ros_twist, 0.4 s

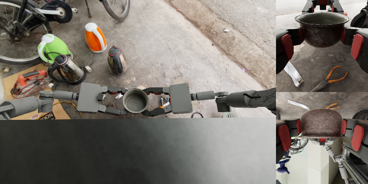R 429 -45 141, 2 94 -34, -100 2 1, 106. L 431 70 149, 0 -94 -34, -100 1 -5, 106. Base. Camera 139 1 955, 41 -1 -91, -1 -100 0

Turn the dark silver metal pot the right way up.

right_twist: {linear: {x: -0.003, y: -0.003, z: -0.050}, angular: {x: -0.11, y: 0.01, z: 0.00}}
right_gripper: {position: 0.106}
left_twist: {linear: {x: -0.006, y: 0.001, z: -0.055}, angular: {x: 0.12, y: 0.03, z: -0.01}}
left_gripper: {position: 0.106}
cmd_vel: {linear: {x: 0.000, y: 0.000}, angular: {z: 0.000}}
